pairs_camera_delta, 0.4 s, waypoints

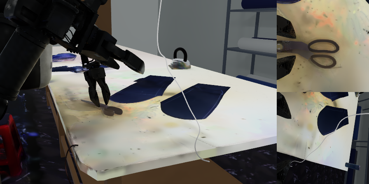R -16 -56 753, 59 39 71, 70 18 -69, 92. L -163 53 1260, 25 97 2, -67 18 -72, 40. Camera 397, 0 -97 -26

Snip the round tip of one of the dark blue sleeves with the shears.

L: position x=+1 y=-53 z=-2 rotation rx=-0.5 ry=+1.6 rz=-1.6 grip=+2
